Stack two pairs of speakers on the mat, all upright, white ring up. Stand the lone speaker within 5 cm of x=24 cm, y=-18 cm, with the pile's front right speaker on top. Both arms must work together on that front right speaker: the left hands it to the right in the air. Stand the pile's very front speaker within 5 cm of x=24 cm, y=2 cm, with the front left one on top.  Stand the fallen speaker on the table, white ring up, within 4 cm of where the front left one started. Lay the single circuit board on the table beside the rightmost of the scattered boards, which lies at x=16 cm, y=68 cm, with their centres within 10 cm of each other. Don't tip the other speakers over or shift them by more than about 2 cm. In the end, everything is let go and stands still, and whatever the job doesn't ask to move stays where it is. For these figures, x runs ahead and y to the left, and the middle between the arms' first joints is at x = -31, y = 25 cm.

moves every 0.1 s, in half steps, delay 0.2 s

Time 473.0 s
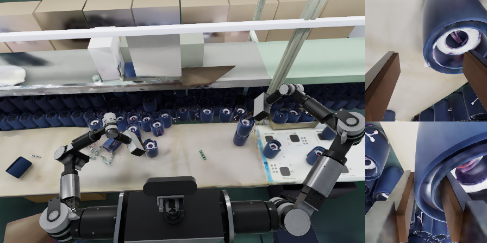C556 R587766438458590509480501402018e657683359 L436784395535591522447500585044e336753370

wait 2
R502512499 L508512507
R504526498 L518522513
R504526498 L527536517500498500500
R501520497 L533546523
R500510500500502500526 L527546517
R500504500500502500526 L519542510
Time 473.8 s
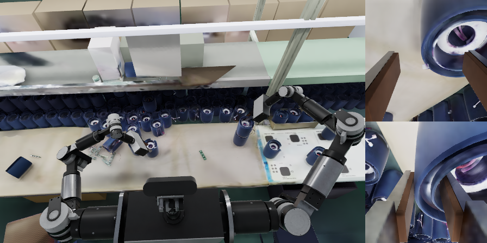C556 R588770438458590509480501402018e658685359 L441791399535591523446500584044e338755371

R502500499500500500516 L511534508
L507528505
L504516503500500500460
L502504499500500500460
L500500500500500500479
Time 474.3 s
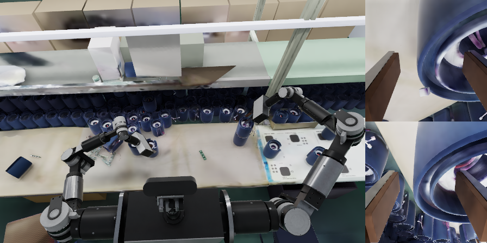C556 R588771438458590510479501402041e658685359 L444799401535591523446500584022e341760370

L500500500500500500485
L500500500500500500485
L500500500500500500485
R504482500 L505482497
R508464498 L511466494
R490446494500498500500 L534450495500504500490
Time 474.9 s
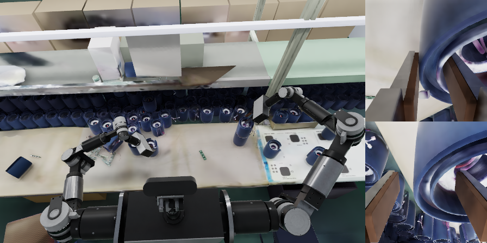C556 R588769438458590509480501402041e657684359 L445798401535591522446500584016e343758372

R474434489500496500500 L554442494500508500490
R430464483500492500500 L586454495502518499490
R392496476500488500500 L608470499502524499490
R380508471500484500500 L614478498500526500490
R380510471500484500500 L614478498500526500490
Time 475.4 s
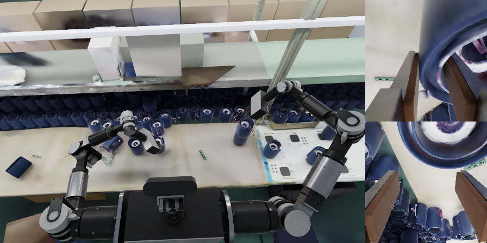C556 R575759434458590507486501401041e651679361 L462786400537591519456500590016e358750377

R382510470497486499500 L614478498500526500490
R382510470497486499500 L614478498500526500490
R381510473500486500500 L601480498500522500490
R380510471500486500500 L585482498500520500490
R380510471500486500500 L563488498500514500490
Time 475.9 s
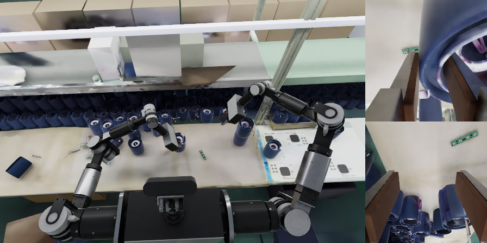C556 R543762427457590501499501400041e634677370 L492781399541591509479500598016e382744381

R381510473500486500500 L545492499500508500490
R395510474497488499500 L521496498
R408510477497488499500 L504498500
R432506484500492500500 Le495482503
R453504489500494500500 Le493478504
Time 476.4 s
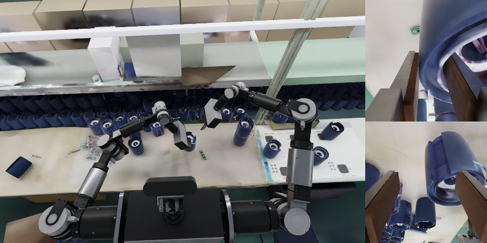C556 R514764420458590495512500401041e615678378 L502779399541591506486500599016e394740381

R477502494
R494502497
hold
hold
hold
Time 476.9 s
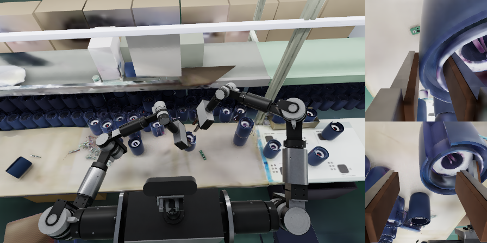C556 R508764419458590494514500401041e608679380 L502779399541591506486500599016e393738381

hold
R488512499
R477522499
R468536495
R461546496
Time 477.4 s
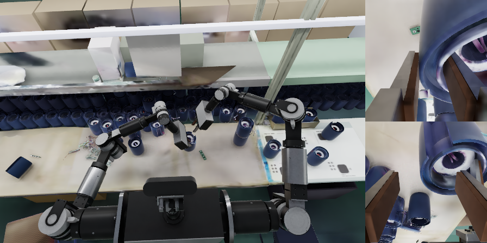C556 R506767419458590494514500401042e606680381 L501779399541591506486500599016e393738381

R470544495501500502500
R479540495
R486534496
R489528497
R495514498499502498460
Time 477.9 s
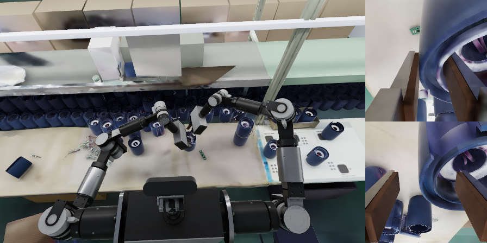C556 R499777418457590495514501401042e601684383 L501779399541591506486500599016e393737381

R499504498499502498460
R500500500500500500478
R500500500500500500483
R500500500500500500483
R500500500500500500483
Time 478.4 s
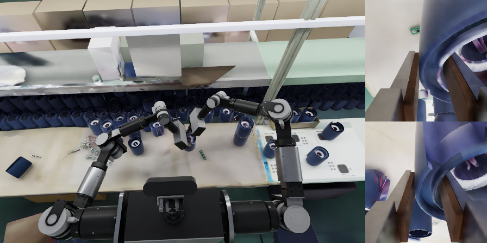C556 R498779418457590495514501401018e600686384 L502779399541591506486500599016e393737381

L502500499500502500528
L502500499500502500528
L500500500500500500516
hold
L490480498e488472504
L483460498e482458505
L448464501
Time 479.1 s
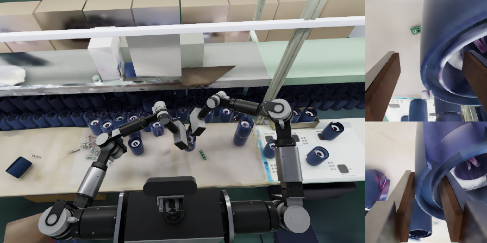C556 R498779418457590495514501401017e600686384 L501777399541591505487500599043e390737381

L417474502
R518504508500506500490 L392496506
R535508518500512500490 L377514507500502500500
R563514529500520500490 L371520506
R584520539500526500490 L373520505500502500500
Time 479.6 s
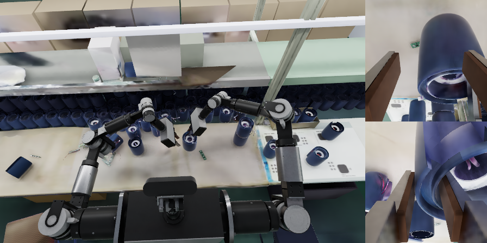C556 R502780420457590496510501400017e604685383 L478773399541591506488499599043e371736381

R602524547500530500490 L373520505
R613528550500534500490 L371520506500502500500
R604536546500526500490 L371520506
R592542541500518500490 L373520505500502500500
R568538529500510500490 L373520505
